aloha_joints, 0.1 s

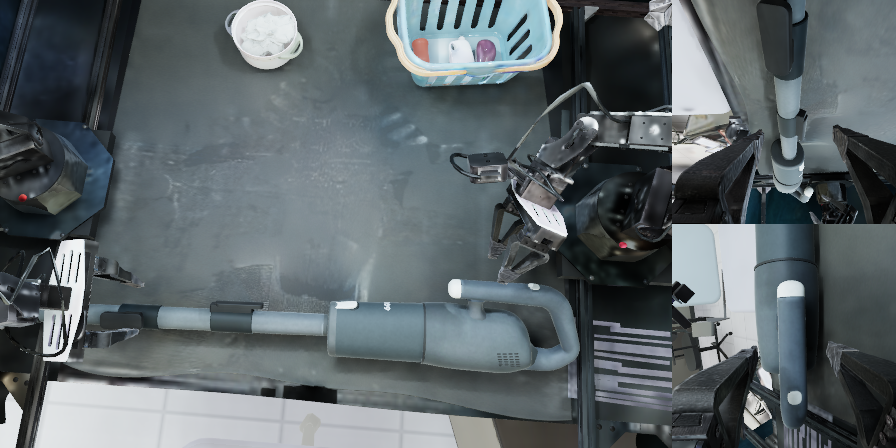R joints -19 -30 64 59 62 -41, -104 -252 140, -69 35 -64, 67 -2 -74, 57. L joints -63 -15 43 29 56 98, -207 255 133, 5 -44 -90, 100 6 2, 56. Camera -265 -30 906, 25 2 -97, 8 -100 1
[-1.106, -0.266, 0.750, 0.511, 0.975, 1.719, 0.97, -0.337, -0.518, 1.116, 1.032, 1.085, -0.708, 0.99]

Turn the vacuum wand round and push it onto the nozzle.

[-1.120, -0.274, 0.750, 0.510, 0.978, 1.725, 1.00, -0.342, -0.515, 1.104, 1.033, 1.086, -0.706, 1.00]
